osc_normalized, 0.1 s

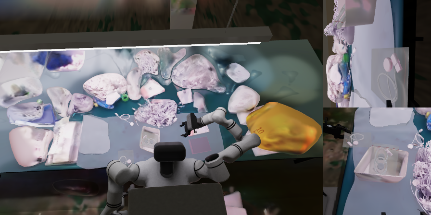R 283 -128 220, 6 53 -84, 100 0 7, 63. L 87 318 8, 90 12 -42, -42 0 -91, 37. Camera -142 33 1376, 46 -2 -89, -5 -100 0

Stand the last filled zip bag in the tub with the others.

[0.000, 0.000, 0.000, 0.000, 0.000, 0.000, -1.00, 0.008, -0.002, 0.005, 0.000, -0.003, -0.003, -0.12]
